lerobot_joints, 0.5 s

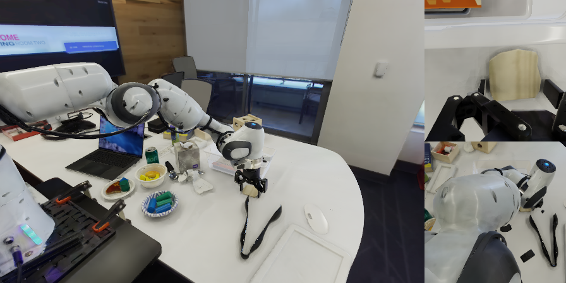R joints -17 85 -22 -52 33 135 138, 660 -368 4, 7 0 -100, -2 -100 0, 83. Camera -49 -614 642, 76 47 -45, 52 -85 -2
{"j1.pos": -17.4, "j2.pos": 84.8, "j3.pos": -21.7, "j4.pos": -51.8, "j5.pos": 32.9, "j6.pos": 135.0, "j7.pos": 137.9, "grip.pos": 94}

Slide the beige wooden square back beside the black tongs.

{"j1.pos": -17.1, "j2.pos": 84.4, "j3.pos": -21.7, "j4.pos": -52.5, "j5.pos": 32.9, "j6.pos": 135.2, "j7.pos": 137.8, "grip.pos": 33}
